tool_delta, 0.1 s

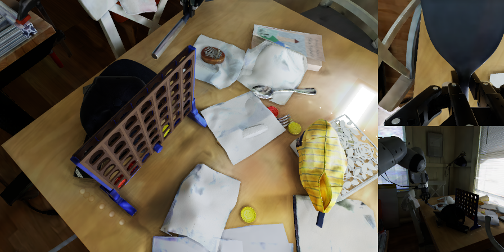R 3 495 638, -4 99 -13, 85 -4 -52, 19. Camera 548, 1 89 45, 100 -1 0

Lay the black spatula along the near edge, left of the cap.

R529491512507499515481
